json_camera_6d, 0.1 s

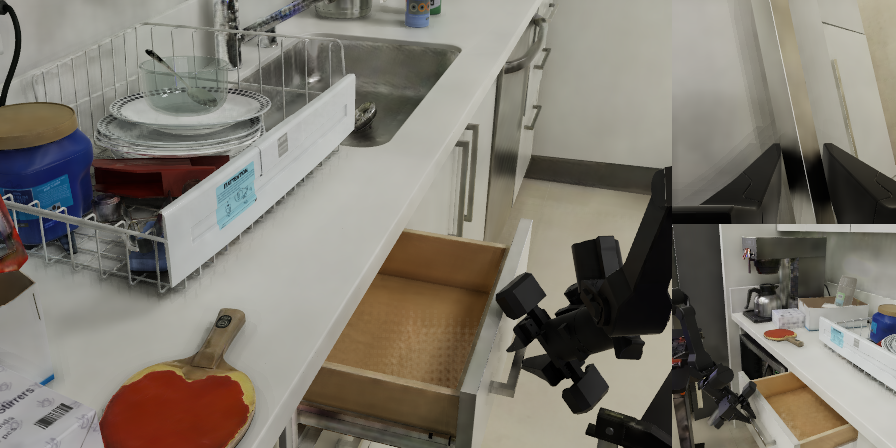R 248 178 1143, -45 33 83, 56 83 -3, 15. Camera 571, 0 -89 -46
{"arm": {"position": [0.248, 0.178, 1.143], "rotation": [0.694, -0.454, 0.559, 0.562, 0.827, -0.025], "gripper": 0.015}}

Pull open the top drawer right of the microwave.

{"arm": {"position": [0.282, 0.183, 1.133], "rotation": [0.717, -0.439, 0.541, 0.562, 0.823, -0.078], "gripper": 0.000}}
